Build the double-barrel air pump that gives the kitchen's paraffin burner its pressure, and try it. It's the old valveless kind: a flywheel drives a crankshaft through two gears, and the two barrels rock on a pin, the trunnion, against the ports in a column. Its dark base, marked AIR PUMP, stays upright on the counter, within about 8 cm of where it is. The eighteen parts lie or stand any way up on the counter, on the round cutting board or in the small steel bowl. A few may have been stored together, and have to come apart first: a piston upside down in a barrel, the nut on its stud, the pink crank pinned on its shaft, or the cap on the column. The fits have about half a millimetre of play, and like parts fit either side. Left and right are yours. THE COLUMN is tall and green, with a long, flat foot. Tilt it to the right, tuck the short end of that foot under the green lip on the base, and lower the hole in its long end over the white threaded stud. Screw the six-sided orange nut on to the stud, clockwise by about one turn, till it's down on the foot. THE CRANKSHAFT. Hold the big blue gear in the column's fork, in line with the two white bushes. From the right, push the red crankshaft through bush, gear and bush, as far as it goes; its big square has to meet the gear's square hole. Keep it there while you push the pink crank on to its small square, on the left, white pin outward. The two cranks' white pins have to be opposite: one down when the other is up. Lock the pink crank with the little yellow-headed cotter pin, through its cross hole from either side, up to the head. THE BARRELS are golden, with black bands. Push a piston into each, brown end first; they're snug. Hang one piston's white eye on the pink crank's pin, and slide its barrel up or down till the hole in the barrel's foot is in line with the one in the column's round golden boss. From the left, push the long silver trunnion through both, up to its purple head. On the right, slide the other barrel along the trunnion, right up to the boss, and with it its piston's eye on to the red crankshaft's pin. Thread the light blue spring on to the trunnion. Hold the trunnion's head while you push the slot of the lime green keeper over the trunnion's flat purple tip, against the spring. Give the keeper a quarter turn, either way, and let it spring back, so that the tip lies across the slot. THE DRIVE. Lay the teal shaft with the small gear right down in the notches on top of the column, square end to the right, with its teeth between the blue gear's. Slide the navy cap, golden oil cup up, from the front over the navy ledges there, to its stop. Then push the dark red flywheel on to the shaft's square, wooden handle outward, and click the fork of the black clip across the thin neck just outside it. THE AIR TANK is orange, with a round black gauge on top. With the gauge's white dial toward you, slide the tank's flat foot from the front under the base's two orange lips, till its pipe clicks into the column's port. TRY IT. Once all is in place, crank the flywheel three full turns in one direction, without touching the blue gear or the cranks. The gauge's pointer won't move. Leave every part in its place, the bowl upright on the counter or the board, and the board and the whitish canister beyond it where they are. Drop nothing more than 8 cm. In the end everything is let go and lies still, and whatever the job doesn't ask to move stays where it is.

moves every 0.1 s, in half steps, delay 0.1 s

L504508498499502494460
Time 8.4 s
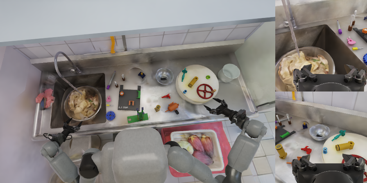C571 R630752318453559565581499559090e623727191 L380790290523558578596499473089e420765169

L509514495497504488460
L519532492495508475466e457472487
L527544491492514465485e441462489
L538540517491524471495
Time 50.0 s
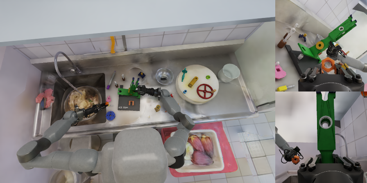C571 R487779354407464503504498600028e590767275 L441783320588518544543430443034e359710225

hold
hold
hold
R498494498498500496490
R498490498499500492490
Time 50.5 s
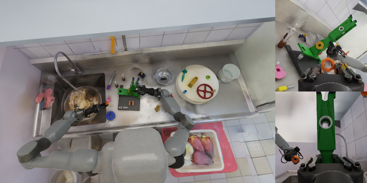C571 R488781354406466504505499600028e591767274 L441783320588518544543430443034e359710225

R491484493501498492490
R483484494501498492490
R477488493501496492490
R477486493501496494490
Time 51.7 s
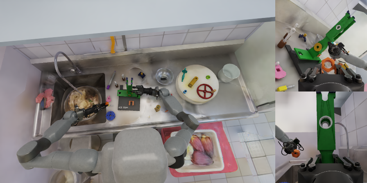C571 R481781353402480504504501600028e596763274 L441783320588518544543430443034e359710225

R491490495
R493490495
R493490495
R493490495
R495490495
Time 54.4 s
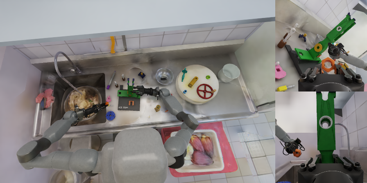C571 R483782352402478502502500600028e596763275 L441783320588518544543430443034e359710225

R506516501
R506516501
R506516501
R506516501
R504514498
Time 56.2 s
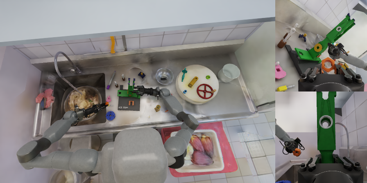C571 R484784352402480503503500600038e596763274 L441783320588518544543430443034e359710225

R498500496500500500505
R498498498
R498496496
hold
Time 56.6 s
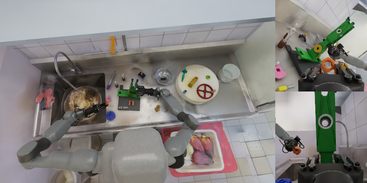C571 R484784352402480503503501600042e597763274 L441783320588518544543430443034e359710225

R502500500500500498500
R506502501498500496500
R510504501499500492500
R512502501501500490500
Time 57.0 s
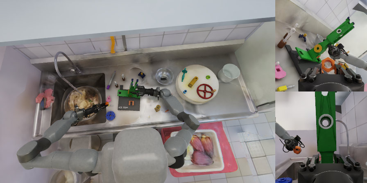C571 R485785352401483503503501600042e598762274 L441783320588518544543430443034e359710225

R512500501503500492500
R510498501501500494500
R510502501501500494500
R506500501
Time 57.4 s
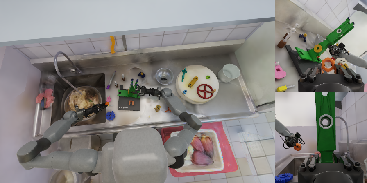C571 R487786352401487503503501600042e600761274 L441783320588518544543430443034e359710225

R502498502
hold
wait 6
R502500500498500496500
R502500500499500494500
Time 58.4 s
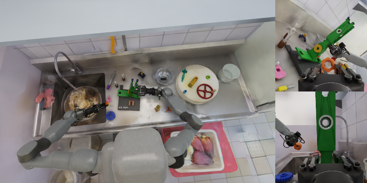C571 R487786352401490503503501600042e602759274 L441783320588518544543430443034e359710225

R504498500501500492500
R504502498501502492500
R502500498501502494460
R502502496498500498460
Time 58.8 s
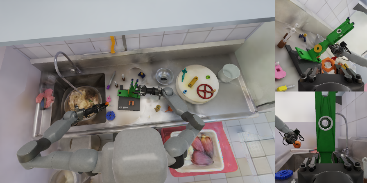C571 R488785352400494504504499600032e604758273 L441783320588518544543430443034e359710225

R500504496498500500469
R500504498500500500471
R500504500500500500471
R500504500498500500471
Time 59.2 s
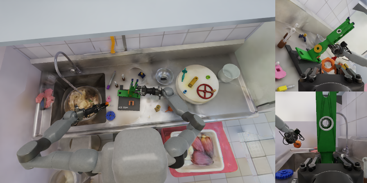C571 R488785352400494504504500600030e604757273 L441783320588518544543430443034e359710225

R504502500
R506502501
R512502499
R516502500
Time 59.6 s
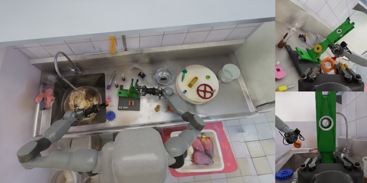C571 R488785352400494503503500600029e604757273 L441783320588518544543430443034e359710225

R514502502
R514502502500498498490
R514500502
R514500502
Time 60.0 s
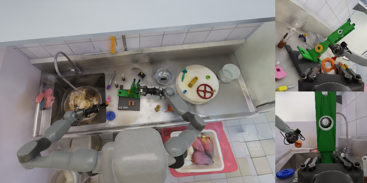C571 R490785352400494503503500600028e605757273 L441783320588518544543430443034e359710225

R512500501
R512500501
R510500501
R508500501
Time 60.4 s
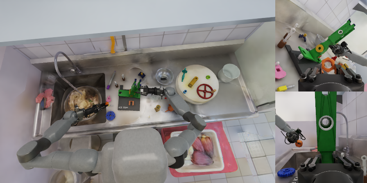C571 R492785352400495502502500600028e606756273 L441783320588518544543430443034e359710225

R504500500
R504500500
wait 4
R500500502
R498500500500500498490
R496500500498500496490
R496500500499500494490
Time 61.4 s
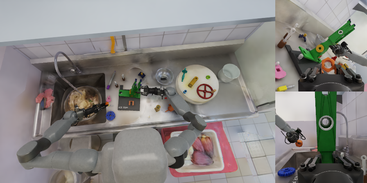C571 R492786352400495503503501600028e606756273 L441783320588518544543430443034e359710225

R498500498499500492490
R500500498501500494490
R502500496501498494490
R500500498
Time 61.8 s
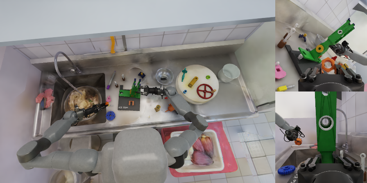C571 R493786352400500503503501600028e608754272 L441783320588518544543430443034e359710225

hold
hold
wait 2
R496500498501500494490
R492502497501500492490
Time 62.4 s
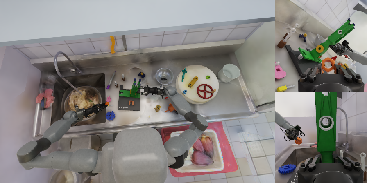C571 R492786352400502503503501600028e608754273 L441783320588518544543430443034e359710225

R490504499501500490490
R486506498500500486490
R484506500500500486490
R486506498499498488490
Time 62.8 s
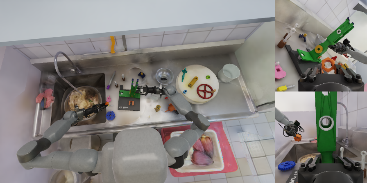C571 R490787352400509503503501600028e610752273 L441783320588518544543430443034e359710225

R490504499499500492490
R490504499501500492490
R488506499501500490490
R490506499499500492490
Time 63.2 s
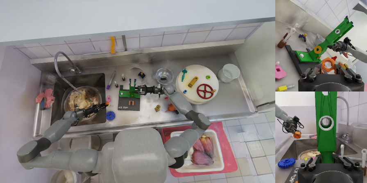C571 R489788352401516503503501600028e610750274 L441783320588518544543430443034e359710225

R490506499499500494490
R490506499501500492490
R492504499
R496502500
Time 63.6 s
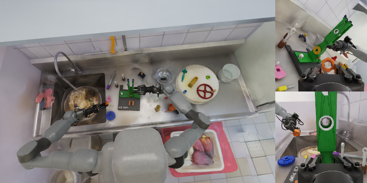C571 R487789352402521502503500600028e610749275 L441783320588518544543430443034e359710225

hold
hold
R498502500500500500515 L504498500507502507490
R498502500500500500515 L506498501512506514490
R498502500500500500513 L514490502525514527490
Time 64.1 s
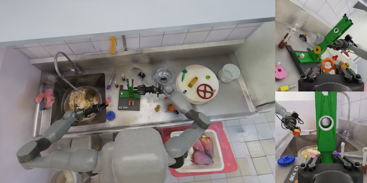C571 R487789352402521502502501600037e610749275 L442784320588521543545435439034e359709224

R498500500500500500505 L518488502536520538490
L522478505545524546490
L524478503550528550490
L528474501554530551490
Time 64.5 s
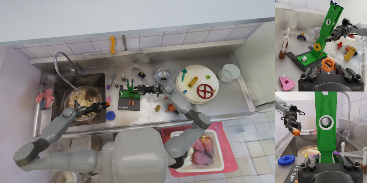C571 R487789352402521502503500600041e610749275 L444783321584538537549473417034e358707221

L528474499556532551490
L528474499557532549490
L530474500557532549490
R514496500 L529476497549530544490
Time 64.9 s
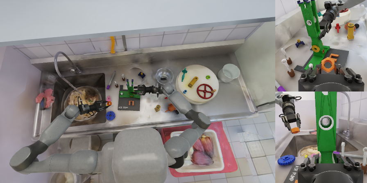C571 R487789352402521502503501600041e611749275 L447780321574555538529526408034e358705218

R526494499 L529478495544528537490
R546488501 L520484498531520524490
R558486501 L517488496518512514490
R561480495498500502500 L506494499509506507490
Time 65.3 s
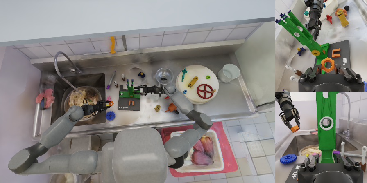C571 R494787351402521502502501600041e613747273 L451778321569560541508550414034e358704217

R556478488498498504500 L506494499
R519464460491492507489
R487452436485488510489
R464448411478484516491
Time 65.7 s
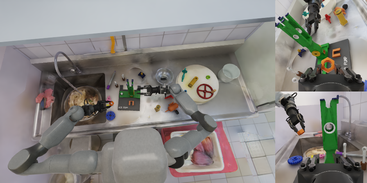C571 R499782346402517497498506600036e617744271 L451777321569560541507551414034e358704217

R459454401472484515500
R451472400460488511500
R445482403455492507500
R438498412450500500500e508498487
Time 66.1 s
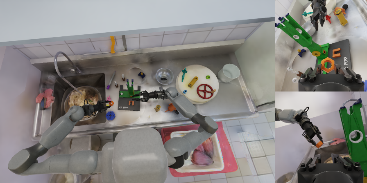C571 R490774328401506486489529595031e619744268 L451777321569560541507551415034e358704217

R433504422446504498500e505500489
R427512433445506491500
R422516448445510487500
R409504467452514484500
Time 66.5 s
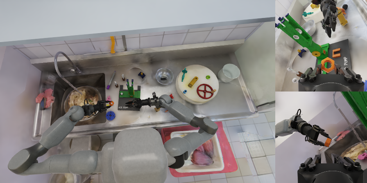C571 R474776315401507491498567574031e618747266 L451777321569560541507551415034e358704217

R401500482456516481500
R407482505467518486500
R415470522479518489500e459520543
R441470523489512495500e471502545
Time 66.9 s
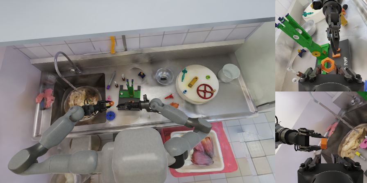C571 R458778315402518500516582555031e613752268 L451777321569560541507551415034e358704217

R462476514496506498500
R483490510
R492492501
R498496500
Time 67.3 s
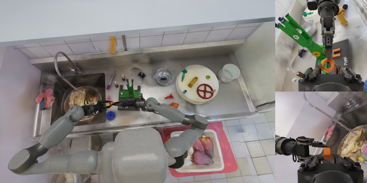C571 R452774318402521504520583551031e608753274 L451777321569560541507551415034e358704217

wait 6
R492502503
R483506506
R477508507
R477508507e483498522
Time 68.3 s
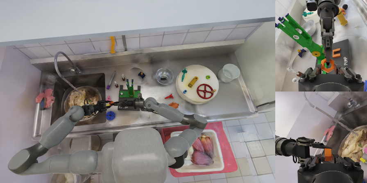C571 R449775319402520504520584551031e607754275 L451777321569560541507551415034e358704217

R479506506e487494523
R483506504
R487506505
R488504503
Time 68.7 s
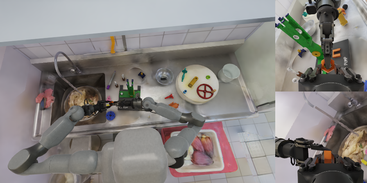C571 R446775319402520504519584551031e604754278 L451777321569560541507551415034e358704217

R488506503
R488506503
R490506503e494492513
R496504504500500500470e499490512
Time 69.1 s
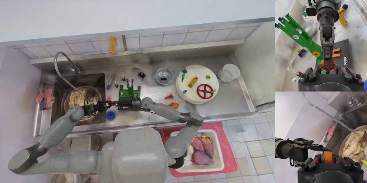C571 R444776319402520504519584551031e603755279 L451777321569560541507551415034e358704217

R500502502500500500470
R500498502500500500479
R500498500500500500483
R500496500500500500483
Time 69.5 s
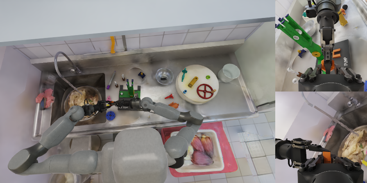C571 R443777320402521504520584551018e602754280 L452777321569560541507552415034e358704217

R500496500500500500483
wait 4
L498502500500498500515
L498502500500498500514
L498502500500500500513
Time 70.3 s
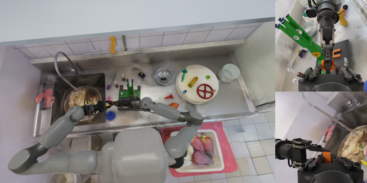C571 R443776319402521504520584551018e602754280 L451777321569560542507552415039e358704217

R502508502
R502508502
R502508502
R500508502
R500506500 L495492495
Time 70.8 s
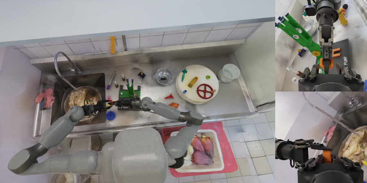C571 R443776320402520504520584551018e602753280 L451777321569560542507551415047e358703216

L487484490
L474474485
L466468480
L470472482
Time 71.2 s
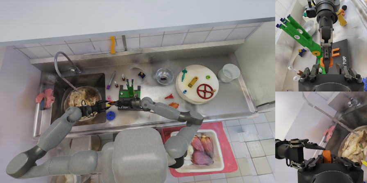C571 R443776320402521504520584551018e602754280 L447774318569560541507551414047e359702212

L479478487
L493488493
L498494498
hold
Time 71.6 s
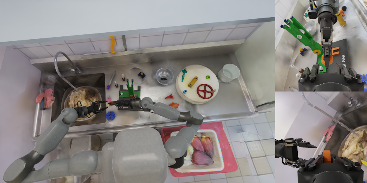C571 R443776320402521504520584551018e602754280 L444771316569560542507552415047e359701206

hold
R500500500498504496490 L502486498502502504500
R500502502497510492490 L502472500503506510500
R500498498490520481490 L505462505499510524500
R502498498483530472490 L509458505496510536500
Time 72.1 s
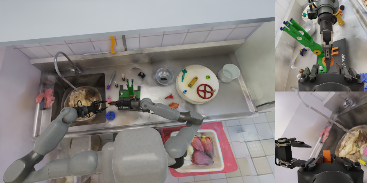C571 R444779321406530513533583545018e601754281 L443767316564566539499551414047e359702210

R495488491481530474490 L517482506487502545500
R491484491479530475490 L520512504478494548500
R491482493486522484490 L522514501480494534500
R485478490493510493490 L516506502487494521500
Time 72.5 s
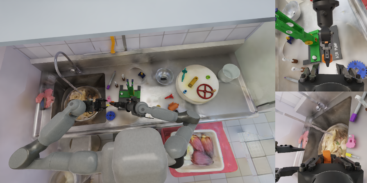C571 R444780321418550527556579524018e597756283 L446768316540587529488537408047e358704226

R492490497496504498490e486496516 L504502502495496509500
R494488499
R500494500
hold
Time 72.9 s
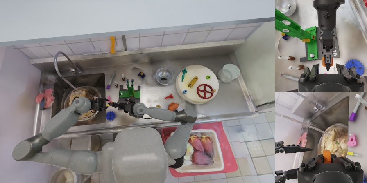C571 R444779321419551527557579521018e594756285 L447768317536589528488534407047e359704233

hold
R500496500
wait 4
L506510503
L509520505500498502500
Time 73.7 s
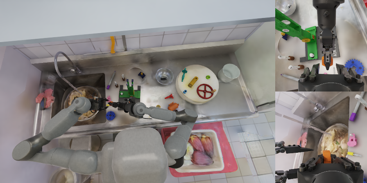C571 R444779321419551527557579522018e594756285 L447768317536589528488534407047e359705234

L511526507
L511524505
L507520505
L505516505
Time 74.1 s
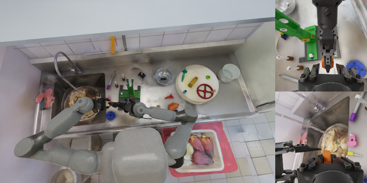C571 R444779321419551527557579522018e594756285 L448772318535589528488534407047e360705236

L504512504
L504512504
L504510502
L504510502
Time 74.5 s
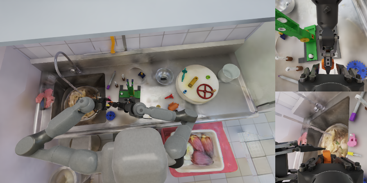C571 R444779321419551527557579522018e594756285 L449775319535589528489534407047e360706238

L504510502
L504510504
L504506502502500500460
L502502502502500500460
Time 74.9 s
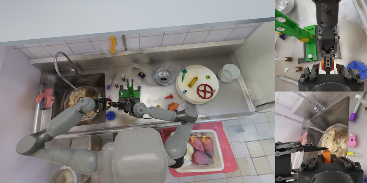C571 R444779321419551527557579522018e594756285 L450776320535589529489534407037e360707239

L502502498500500500464
L500500498500500500467
L500500498500500500468
L502500500500500500467
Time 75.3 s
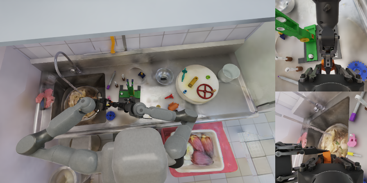C571 R444779321419551527557579522018e594756285 L450776320535589529489534407034e360707239

L502500500
hold
hold
hold
R498500500500500500514
R498500500500500500506
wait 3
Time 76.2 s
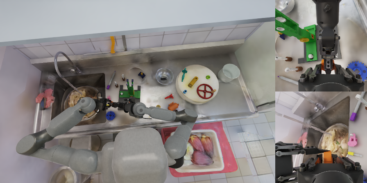C571 R443778320418551527557579522024e594756285 L450776320535589529489534407034e360707239

hold
R509498493
R516494486
R523492479
R525492479
R522492481
